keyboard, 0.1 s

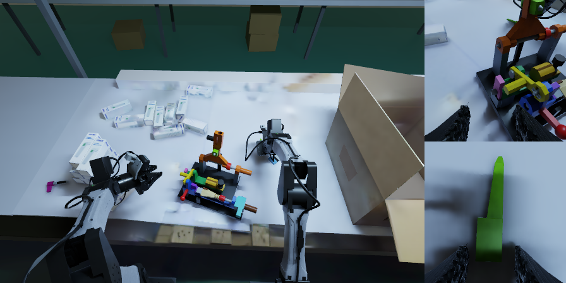R 243 858 631, -4 88 47, 100 1 8, 38. L -209 688 411, 72 38 59, 65 -7 -75, 38. Camera 872, -1 78 62, 100 1 0

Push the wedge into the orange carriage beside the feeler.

R> x1
